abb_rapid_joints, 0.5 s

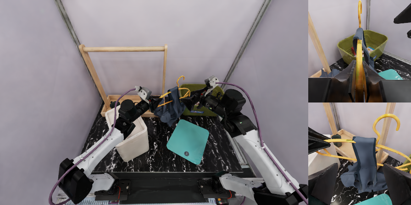R joints 19 67 80 -14 -21 0, 327 -120 447, 76 66 0, 66 -76 -1, 81. L joints -32 75 66 22 18 -3, 345 26 415, 62 -75 20, -77 -64 -2, 11. Camera -115 55 869, 69 0 -73, -1 -100 -1
T_ROB_R: MoveAbsJ [19.5,66.9,80.3,-14.1,-21.0,0.5], vmax, fine, tool0;
T_ROB_R: g_MoveTo 81.3;
T_ROB_L: MoveAbsJ [-31.9,75.2,65.6,22.0,17.9,-3.3], vmax, fine, tool0;
T_ROB_L: g_MoveTo 10.9;

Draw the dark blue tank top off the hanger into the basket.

T_ROB_R: g_MoveTo 82.6;
T_ROB_L: MoveAbsJ [-32.3,76.0,65.7,27.7,14.7,-3.6], vmax, fine, tool0;
T_ROB_L: g_MoveTo 0.0;
